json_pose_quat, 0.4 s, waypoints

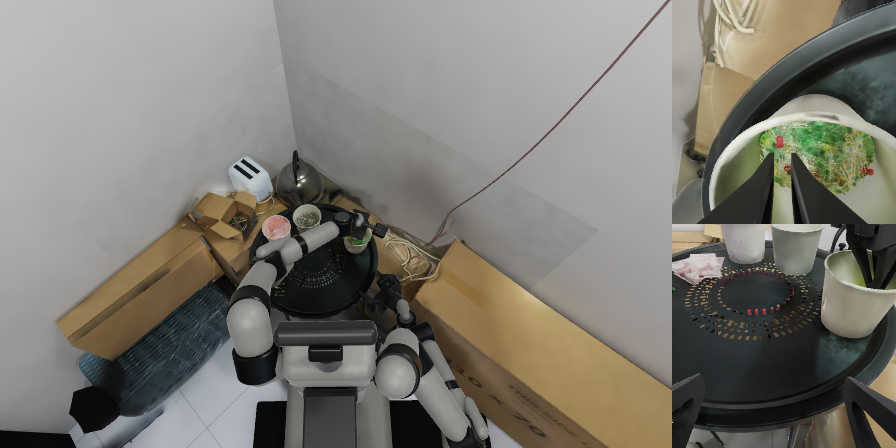R 309 -122 89, 67 66 -34, 70 -71 1, 89. L 522 -92 69, 14 -18 -97, -91 37 -20, 10. Camera -172 -37 1305, 51 3 -86, 1 -100 -2
{"right": {"position": [0.309, -0.122, 0.089], "rotation": [0.213, -0.756, -0.314, -0.533], "gripper": 0.089}, "left": {"position": [0.522, -0.092, 0.069], "rotation": [0.009, -0.550, 0.827, -0.115], "gripper": 0.010}}

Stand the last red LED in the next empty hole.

{"right": {"position": [0.309, -0.124, 0.087], "rotation": [0.213, -0.758, -0.313, -0.531], "gripper": 0.090}, "left": {"position": [0.527, -0.098, 0.049], "rotation": [0.012, -0.552, 0.825, -0.119]}}
